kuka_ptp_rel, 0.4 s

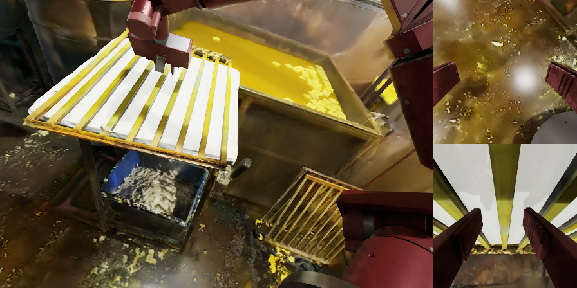R joints 59 98 -69 -65 -54 -55 90, 783 -383 783, 40 -39 -83, 68 73 -1, 43. L joints 75 89 -78 -84 9 46 -16, 468 402 218, 50 0 -87, -1 -100 0, 92. Base. Head -41 51. Camera 209 -34 1140, 43 -57 -70, -60 -76 25

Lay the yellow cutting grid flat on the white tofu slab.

R: PTP_REL {A1 6.18, A2 0.03, A3 2.94, A4 1.02, A5 3.49, A6 -6.57, A7 -4.08}
R: GRIP(41.4)
